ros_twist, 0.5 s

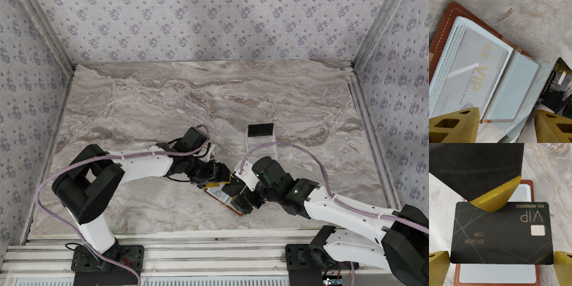R 188 -90 76, 38 50 -77, 80 -59 1, 84. L 215 -25 59, -8 -68 -72, -5 -72 69, 41. Camera -166 -7 970, 50 0 -87, 0 -100 -1

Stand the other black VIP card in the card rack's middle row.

right_twist: {linear: {x: 0.006, y: 0.008, z: 0.016}, angular: {x: 0.00, y: 0.00, z: 0.00}}
right_gripper: {position: 0.081}
left_twist: {linear: {x: -0.002, y: 0.000, z: -0.001}, angular: {x: 0.00, y: 0.00, z: 0.00}}
left_gripper: {position: 0.042}
